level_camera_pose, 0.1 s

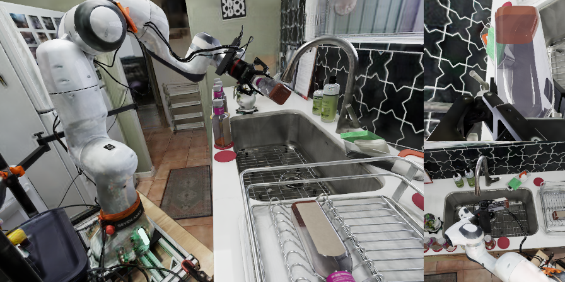R 181 185 782, 66 46 -59, -61 79 -7, 59. Camera 675, -6 44 90, 99 13 0
R545546446566546441439579493059

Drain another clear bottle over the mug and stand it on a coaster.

R558546430558563448435574517020
